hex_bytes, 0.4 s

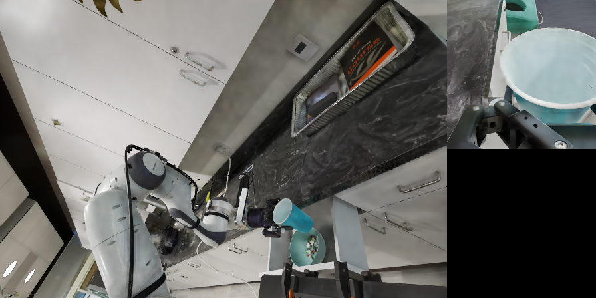R -368 474 591, 76 52 -40, -46 -2 -89, 81. Camera 529, -38 20 90, 47 88 0

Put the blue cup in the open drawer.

5D08B99247D27FA816144
